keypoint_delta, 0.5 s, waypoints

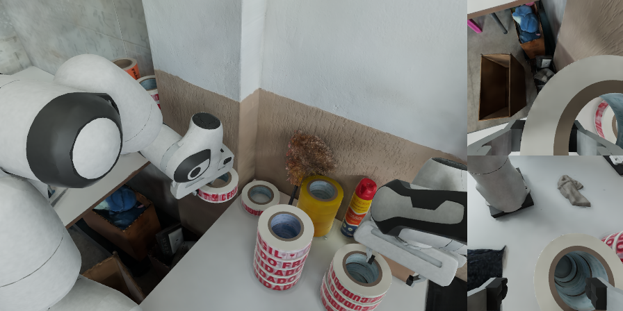R 363 654 350, -17 96 -23, -80 0 60, 77. L -96 687 635, -12 98 14, 77 0 63, 34. Camera 873, 0 66 75, 100 0 0

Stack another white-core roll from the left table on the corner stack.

R500500500504500497496500503 L619554512469499482522499526
